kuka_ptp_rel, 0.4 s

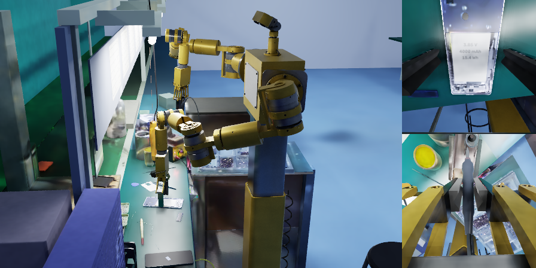R joints 2 46 29 -113 99 124 128, 316 -381 287, 7 -10 -99, -67 -74 2, 17. L joints 16 95 2 -54 -76 82 -63, 420 92 14, 0 1 -100, -22 -98 -1, 89. Camera 428 1713 912, -10 -93 -34, -99 10 0

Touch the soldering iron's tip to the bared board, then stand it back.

R: PTP_REL {A1 0.20, A2 -0.74, A3 0.16, A4 0.15, A5 0.42, A6 0.50, A7 -0.01}
R: GRIP(1.6)
L: GRIP(91.0)
